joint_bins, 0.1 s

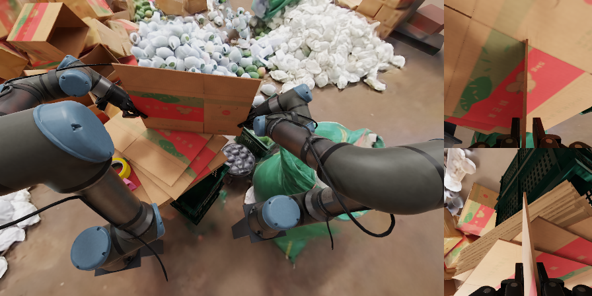R joints -89 -87 -132 -38 129 108, 424 -265 857, 14 62 -77, -97 22 0, 15. L joints -73 -104 -101 -90 56 -52, 524 170 864, -15 -62 -77, 97 -23 0, 16. Camera -62 -18 1569, 45 -17 -87, -18 -98 9

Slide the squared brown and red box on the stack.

128 128 128 128 128 128 46 128 128 127 130 128 127 46
